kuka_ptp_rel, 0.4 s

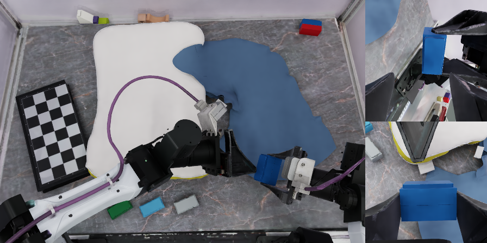R joints -14 49 46 -65 -65 -80, 182 -204 193, 37 85 -39, 93 -30 22, 63. L joints -56 97 65 8 24 -59, 195 -146 195, 14 -92 -37, -29 -40 87, 67. Camera 57 -14 884, 34 1 -94, -2 -100 -1

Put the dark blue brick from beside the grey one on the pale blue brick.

R: GRIP(22.8)
L: PTP_REL {A1 -0.03, A2 0.00, A3 -0.13, A4 0.13, A5 -0.03, A6 -0.01}
